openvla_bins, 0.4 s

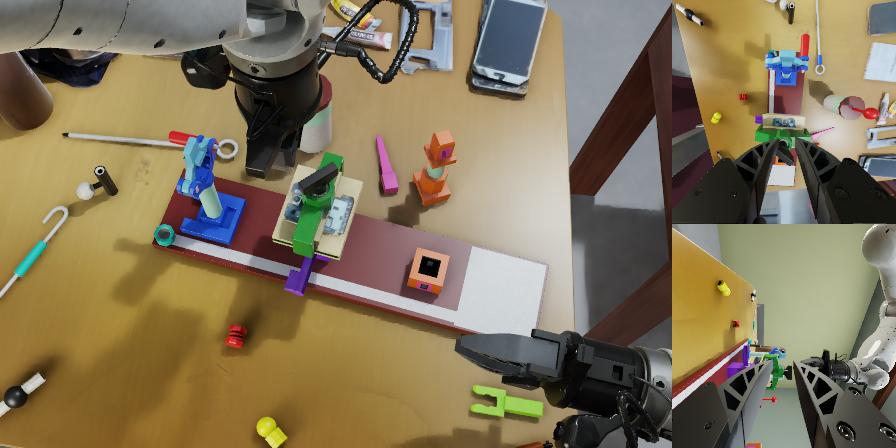R 130 111 689, -97 -23 2, 6 -33 -94, 25. L -46 -71 691, 1 42 91, 23 -89 40, 30. Camera 834, 0 -41 -91

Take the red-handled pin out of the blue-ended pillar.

128 128 128 128 128 128 75 96 114 135 128 131 131 88
